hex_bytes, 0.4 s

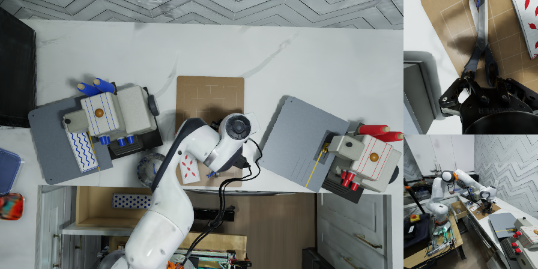R 99 1134 40, 0 100 -2, -91 1 40, 52. Camera 1147, 0 100 3, 100 0 0

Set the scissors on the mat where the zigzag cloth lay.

8038018038088097FFDBB
